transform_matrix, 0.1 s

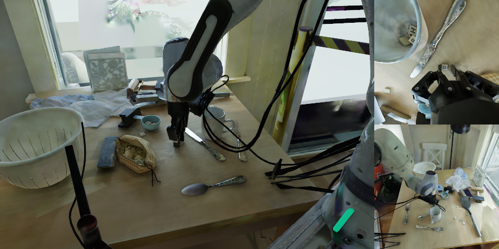R 531 99 14, -3 2 -100, -51 86 3, 37. Camera -61 539 558, 65 -53 -54, -63 -78 0
matrix: -0.860 -0.509 -0.030 0.531 -0.510 0.860 0.016 0.099 0.017 0.029 -0.999 0.014; gripper: 0.037

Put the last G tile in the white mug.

matrix: -0.864 -0.503 -0.005 0.530 -0.503 0.864 0.003 0.095 0.003 0.005 -1.000 0.013; gripper: 0.038
